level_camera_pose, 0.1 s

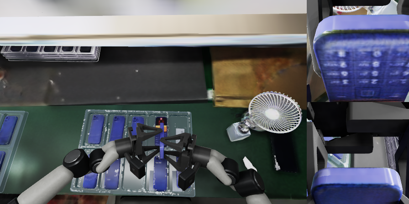R 15 565 92, -93 22 28, 0 -79 62, 51. L -2 579 117, 95 20 25, -1 79 -61, 71. Camera 772, -3 92 39, 100 3 0
R504641273407522528500421562051 L500645279595520525499579439071

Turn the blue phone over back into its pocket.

R504641273407522528500421562042 L499645279595521525499579438072
